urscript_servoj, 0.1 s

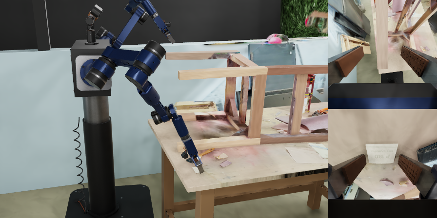R joints -38 15 -120 -142 -40 80, 452 -426 13, 40 4 -92, -8 100 0, 64. L joints -54 38 -98 75 -97 111, 418 214 506, 57 0 -82, 0 -100 0, 74. Torso joints 148. Base. Camera 96 -1853 842, 12 93 -34, 99 -13 0
servoj([-0.6639, 0.2699, -2.0934, -2.4723, -0.6894, 1.3917]) # right
rq_move(37) # right
servoj([-0.9398, 0.6556, -1.7094, 1.3083, -1.6908, 1.9363]) # left
rq_move(4) # left
set_torso([0.148])
set_base([0.000, 0.000, 0.0000])

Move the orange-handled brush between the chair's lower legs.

servoj([-0.6639, 0.2695, -2.0934, -2.4752, -0.6894, 1.3917]) # right
rq_move(23) # right
servoj([-0.9406, 0.6556, -1.7092, 1.3079, -1.6912, 1.9366]) # left
rq_move(1) # left
set_base([0.000, 0.000, 0.0002])
